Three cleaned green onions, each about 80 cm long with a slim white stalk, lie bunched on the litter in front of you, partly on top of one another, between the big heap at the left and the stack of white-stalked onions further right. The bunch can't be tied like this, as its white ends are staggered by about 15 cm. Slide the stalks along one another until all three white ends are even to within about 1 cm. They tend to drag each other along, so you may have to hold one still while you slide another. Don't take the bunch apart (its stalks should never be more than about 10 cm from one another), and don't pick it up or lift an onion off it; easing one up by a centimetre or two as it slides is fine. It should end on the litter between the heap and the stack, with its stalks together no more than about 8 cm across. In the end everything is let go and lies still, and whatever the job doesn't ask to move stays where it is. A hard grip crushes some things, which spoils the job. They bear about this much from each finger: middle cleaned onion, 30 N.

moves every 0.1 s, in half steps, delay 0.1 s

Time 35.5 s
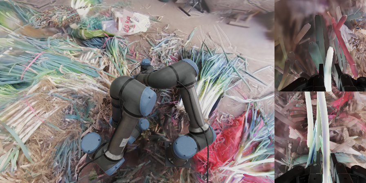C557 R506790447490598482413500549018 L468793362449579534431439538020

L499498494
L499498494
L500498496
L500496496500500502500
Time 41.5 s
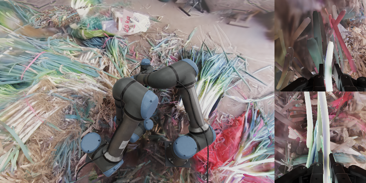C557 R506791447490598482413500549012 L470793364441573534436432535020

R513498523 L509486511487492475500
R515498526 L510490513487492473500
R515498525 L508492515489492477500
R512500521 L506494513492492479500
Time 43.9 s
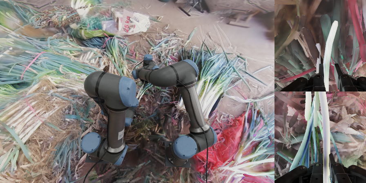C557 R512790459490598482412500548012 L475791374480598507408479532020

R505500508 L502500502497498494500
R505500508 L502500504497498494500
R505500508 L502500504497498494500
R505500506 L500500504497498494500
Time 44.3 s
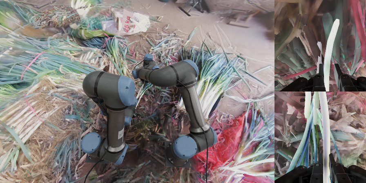C557 R512790460490598482412500548012 L475791374484599505407483531020

R504500504
hold
hold
hold
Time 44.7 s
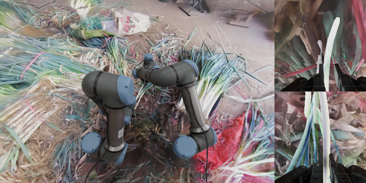C557 R512790461490598482412500548012 L475791375486599504406485530020

L502502498
L502504498
L504504496
L502504496
L502504496
L502506498
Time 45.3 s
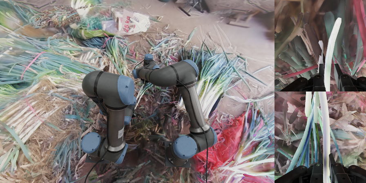C557 R513790461490598482412500548012 L475792374486599504406485531020

L502506498
L500508498
L500508500
L500506500
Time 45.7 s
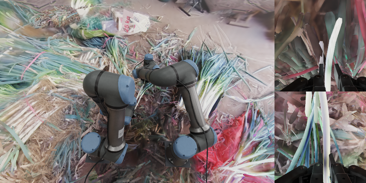C557 R513790461491598482412501548012 L476793374486599504406485531020

L500500500
L500500500
hold
hold
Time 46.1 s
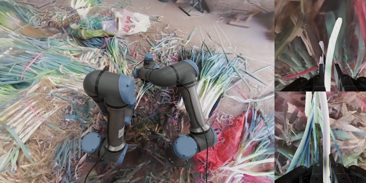C557 R513790461491598482412500548012 L476793374486599504406485531020

hold
L497492494500502498500
L494484487
L487482477500504496500
L485490474498504498500
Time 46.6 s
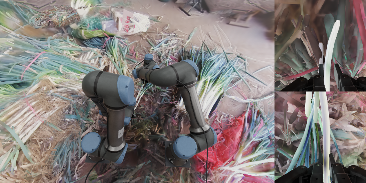C557 R513790461490598482412500548011 L475791373487599504406486532020

L483494472498506496500
L485494472500506498500
L487494477
L487496477500504498500
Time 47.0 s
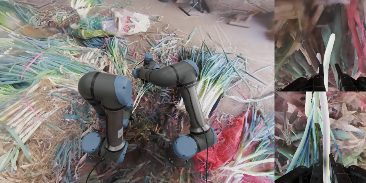C557 R513790461490598482412500548011 L472790367489599504407488535020

L485498477500504496500
L483500470498506496500
L485500472
L485500474498504498500
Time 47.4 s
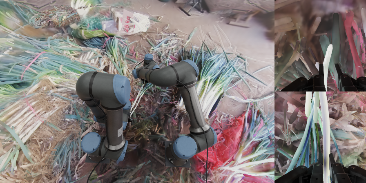C557 R513790461490598482412500548011 L470790363490599503408490538020

L487498477500504496500
L490498485
L492500487
L492502487500502498500
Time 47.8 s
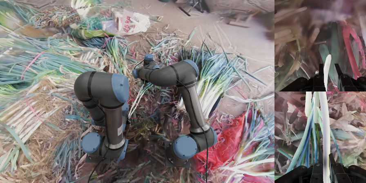C557 R513790461490598482412500548011 L468790360492600503409492540020

L490502483
L492502483
L492502485500502500500
L492502485
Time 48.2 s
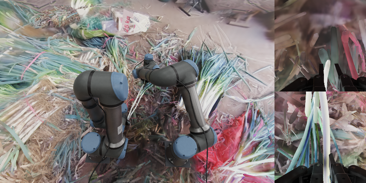C557 R513790461490598482412500548011 L466790357493600503409493541020

L492500487500502498500
L495500489
L495502491
L495502491498502500500
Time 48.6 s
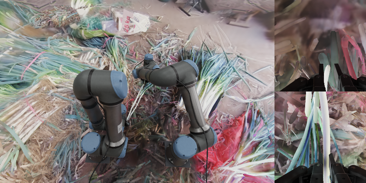C557 R513790461490598482412500548011 L465790355494600503409493541020

L495502491
L497500492
L497500494
L497500494500502498500
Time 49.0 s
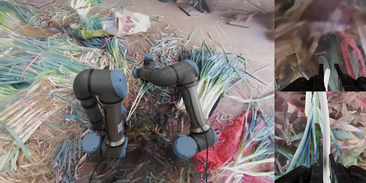C557 R513790461490598482412500548011 L464791354494600502410494542020

L497500494
L497502492
L497502494
L497502492
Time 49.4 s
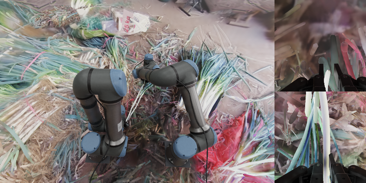C557 R513790461490598482412500548011 L464791353495600502410495543020

L497500494
L497500492
L495500494
L497500492500502498500
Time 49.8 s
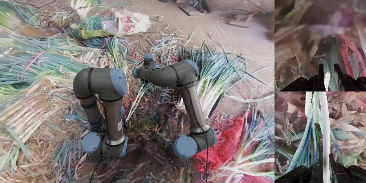C557 R513790461490598482412500548011 L463791352495600502410494543020

L497502494
L497502494
hold
hold
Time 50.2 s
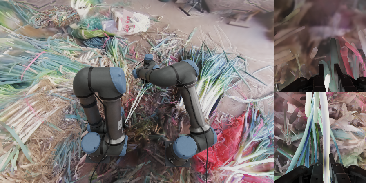C557 R513790461490598482412500548011 L463791352496600502410495544020

hold
hold
L500502498500500500481
L502504498500500502481
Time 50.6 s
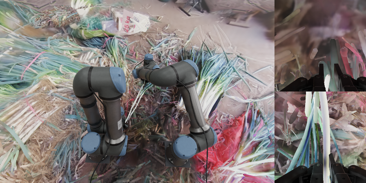C557 R513790461490598482412500548011 L463791352496600502410495544019

L502504500500500502483
L502504500
hold
L500504502
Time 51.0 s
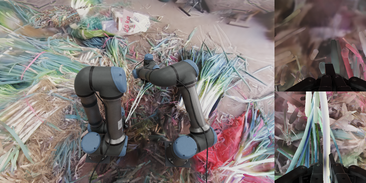C557 R513790461490598482412500548011 L463792351495600502410495544000

L502504502
L502506502
L502506502
L500500500
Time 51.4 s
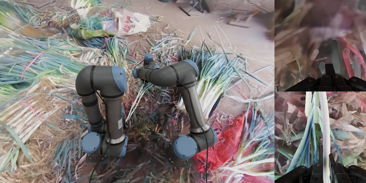C557 R513790461490598482412500548011 L463792351495600502410494544000

L500500500
hold
hold
hold
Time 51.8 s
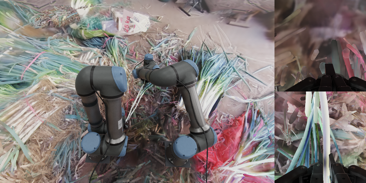C557 R513790461490598482412500548011 L463792351495600502410495544000

hold
L502498500503500506500
L502498500505500511500
L504498502508500517500
L502498504508500513500
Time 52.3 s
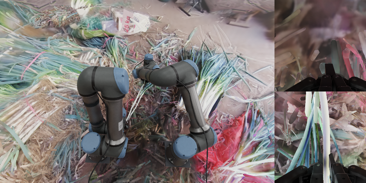C557 R513790461490598482412500548011 L464792351491599504411490544000

L504500502508500513500
L504500500508500513500
L504502502508500517500
L502500502505500511500
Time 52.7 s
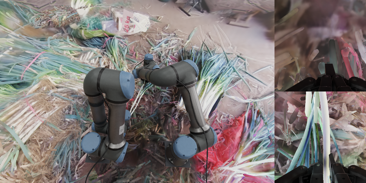C557 R513790461490598482412500548011 L464792351481598510412478543000

L502502502503500506500
hold
L502502502
L500502502
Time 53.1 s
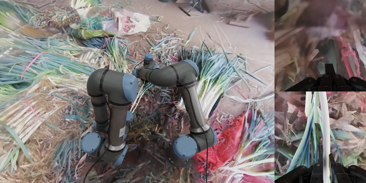C557 R513790461490598482412500548011 L464792351478597510413476542000

L500504502
L500504500
L500500500
L500500500
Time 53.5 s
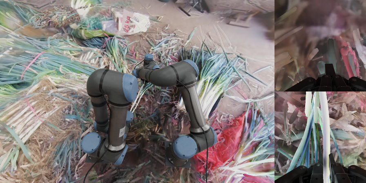C557 R513790461490598482412500548011 L464792351478597511413475542000

L502492498
L500496498
L500494500
hold
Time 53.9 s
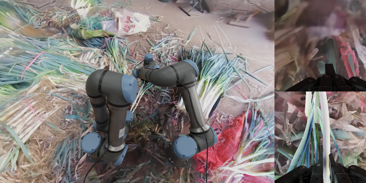C557 R513790461490598482412500548011 L465791351478597511413476542001

hold
hold
hold
R495498491 L502488500500500498500
R492494481 L502476502498500496500
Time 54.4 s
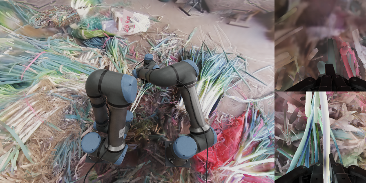C557 R513790461490598482412500548011 L464791351478597511413476542001

R490494481 L502476502
R488494479 L503478506498500496500
R485496477 L503480508500500496500
R484496468 L503474512499500494500
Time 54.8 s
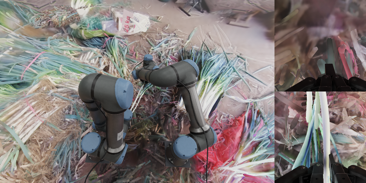C557 R511789457491598482412501548011 L465786351481598509412479543001

R483498470 L503474510497500494500
R485498474 L505478508
R485498475 L505480511500500496500
R485498474 L506484513500500496500
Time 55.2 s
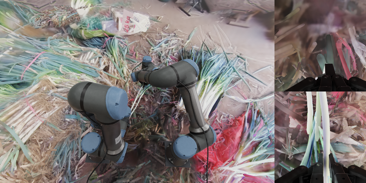C557 R509789452491598482412501548011 L465783352483598508412482543001

R485500470 L508484517
R483500470 L508484517498500496500
R485500470 L508484515
R485498472 L506484513498500496500
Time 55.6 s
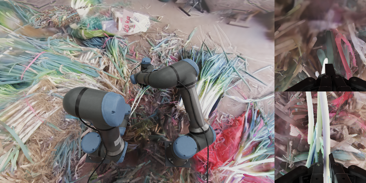C557 R506789447491598482412501548011 L467780355485599507411484543001

R485500472 L506488515
R485500472 L508490515500500496500
R483500470 L508492517500500496500
R483498470 L508492517
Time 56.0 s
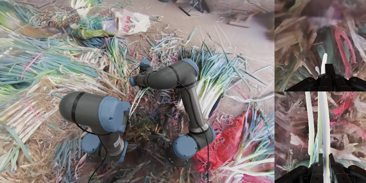C557 R504789442491598482412501548011 L468778357487599506411486543001

R483498470 L506492517498500496500
R485500474 L506492515
R487500473 L506494513
R487500473500498500500 L505496511
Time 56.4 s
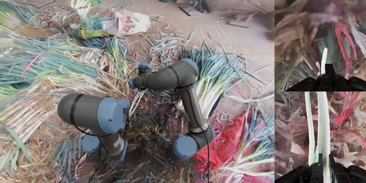C557 R501789437491598482412500548011 L469777360489599505411488543001

R487500473 L505496509500500498500
R485500477 L505498508
R488500479 L503498508
R490500481 L503498508
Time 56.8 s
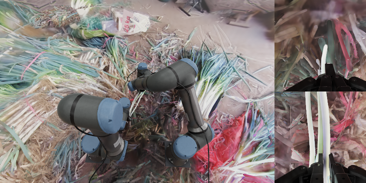C557 R499789433491598482412500548011 L469776361490599504411489544001

R492500485 L503498506500500498500
R492500487 L502498504
R492500487
R492500485
